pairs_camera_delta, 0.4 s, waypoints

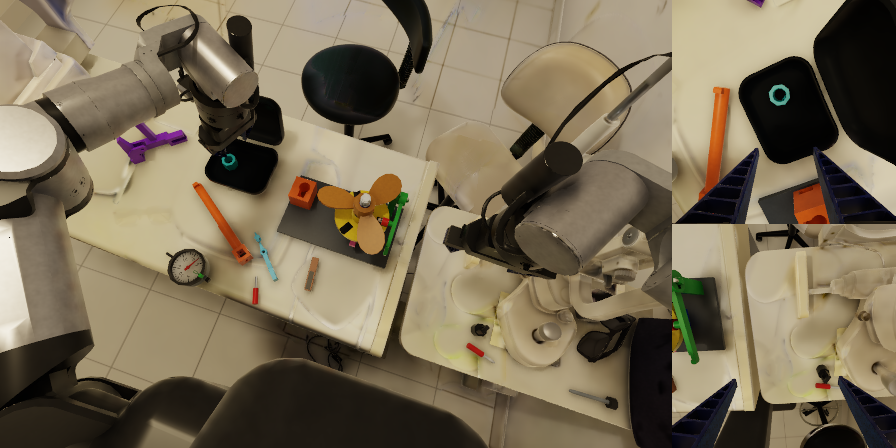R 258 61 603, 6 20 98, 94 33 -13, 102. L -227 -175 758, -21 18 96, 66 -69 28, 57. Camera 786, 0 -33 -94

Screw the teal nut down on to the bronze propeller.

R: position x=+0 y=+0 z=+0 grip=+1 | L: position x=-37 y=+6 z=+77 rotation rx=+2.1 ry=-2.8 rz=-9.5 grip=-1
